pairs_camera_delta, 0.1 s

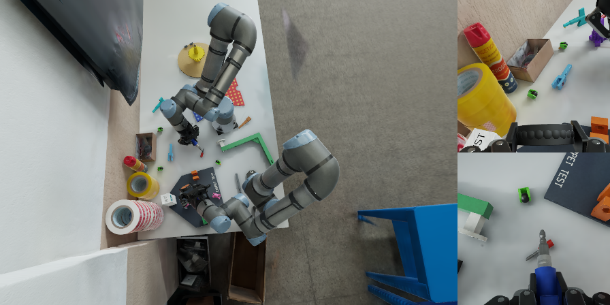R -193 -57 1364, 27 48 83, -72 68 -16, 23. L -212 175 1214, -60 -39 70, 78 -46 42, 57. Camera 1429, 0 -26 -96

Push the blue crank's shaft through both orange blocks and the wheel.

R: position x=+4 y=+16 z=+0 rotation rx=-4.4 ry=+5.3 rz=+9.4 grip=-22 | L: position x=+1 y=-3 z=+4 rotation rx=-0.6 ry=+1.3 rz=+0.2 grip=-40
